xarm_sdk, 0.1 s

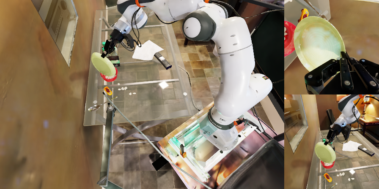R 635 333 237, -29 86 -41, -39 29 87, 3. Camera -49 527 898, 44 -29 -85, -56 -83 0
arm.set_servo_cartesian([635.2, 333.1, 236.7, 115.4, 14.9, -154.7])
arm.set_gripper_position(32)

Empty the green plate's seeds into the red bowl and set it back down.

arm.set_servo_cartesian([620.5, 358.4, 234.1, 124.8, 14.9, -152.4])
arm.set_gripper_position(0)
